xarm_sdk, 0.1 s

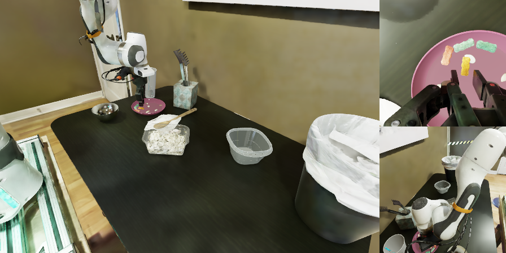R 546 351 44, 0 0 -100, 64 77 -1, 25. Camera 137 -496 519, 56 61 -56, 76 -65 5
arm.set_servo_cartesian([545.6, 350.6, 44.1, -179.7, -0.1, 140.5])
arm.set_gripper_position(246)

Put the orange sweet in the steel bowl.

arm.set_servo_cartesian([548.2, 349.9, 36.4, -180.0, -0.4, 140.5])
arm.set_gripper_position(243)
